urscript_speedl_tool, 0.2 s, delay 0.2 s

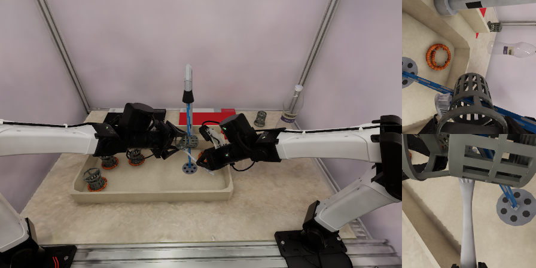R 13 501 425, -72 65 26, 62 43 65, 12. L -61 458 482, 71 50 50, 41 -87 28, 58. Camera 638, 2 66 75, 100 -2 0

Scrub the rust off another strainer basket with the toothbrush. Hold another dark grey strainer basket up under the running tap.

speedl(in_tool([0.002, 0.000, 0.000, -0.01, -0.01, 0.48]), a=5) # right
rq_move(255) # right
speedl(in_tool([0.000, 0.002, -0.001, 0.00, 0.00, 0.00]), a=5) # left
rq_move(206) # left
